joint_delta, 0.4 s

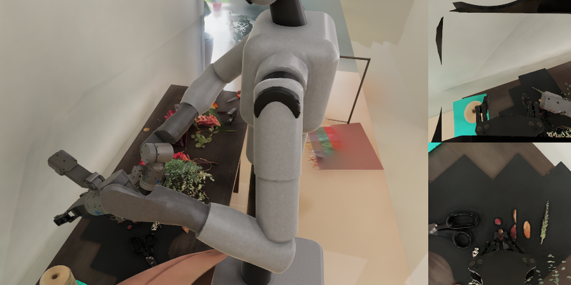R joints 48 -7 -90 -58 82 45 -32, 386 174 19, 27 29 -92, 73 -68 0, 8. L joints 9 25 -18 -116 -9 57 -33, 461 322 231, 77 -22 -60, -27 -96 1, 72. Camera -2 744 848, 18 -76 -62, -97 -23 0

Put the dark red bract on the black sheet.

R499498498504497497504509
